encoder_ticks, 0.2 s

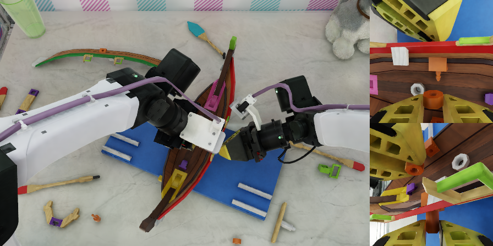R joints 17 107 51 -12 -62 -13, 283 -64 67, -10 89 -44, 64 -28 -71, 11. L joints -40 108 78 -39 15 74, 305 1 91, 9 -42 -90, -89 38 -27, 16. Camera 12 2 714, 46 3 -89, 1 -100 -2
2246,3271,2628,1914,1342,1901,11,1597,3274,2938,1599,2223,2887,16

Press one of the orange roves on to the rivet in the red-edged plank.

2246,3271,2628,1914,1342,1901,0,1596,3284,2935,1607,2224,2886,0
